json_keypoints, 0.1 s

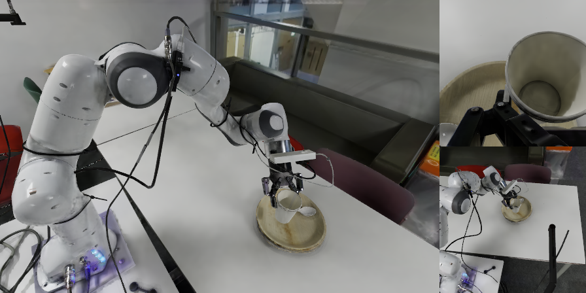R 558 -318 158, -31 -63 -71, -90 45 -1, 72. Camera 100 -529 759, 49 61 -62, 80 -61 3
{"arm": {"points": [594.6, -241.4, 243.4, 598.9, -338.1, 158.8, 516.6, -297.1, 157.8]}}

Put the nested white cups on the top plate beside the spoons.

{"arm": {"points": [632.7, -253.7, 214.4, 638.1, -350.4, 129.8, 554.6, -310.4, 129.4]}}
